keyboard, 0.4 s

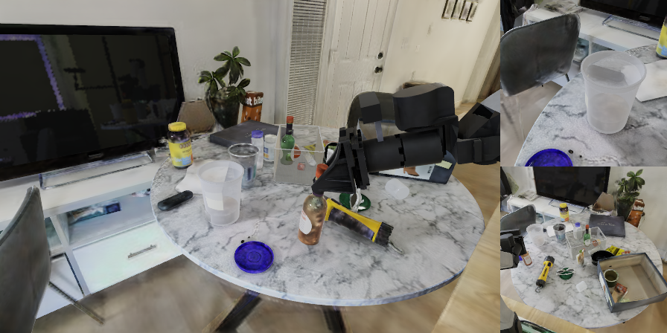R 133 257 416, -89 34 31, 32 -1 95, 21. Camera 433, 0 46 89, 100 0 0

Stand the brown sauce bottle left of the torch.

> r1 x21
